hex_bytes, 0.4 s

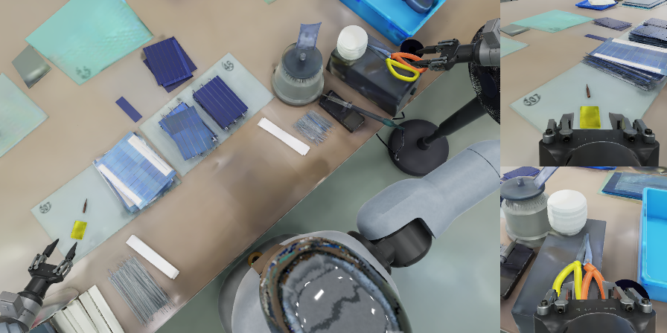R 504 1022 627, -62 71 34, 48 -1 88, 42. L -531 1118 80, 16 54 82, 98 0 -19, 53. Camera 1176, 0 96 27, 100 0 0

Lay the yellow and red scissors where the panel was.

80080080080080080099D8118097DF800800800792
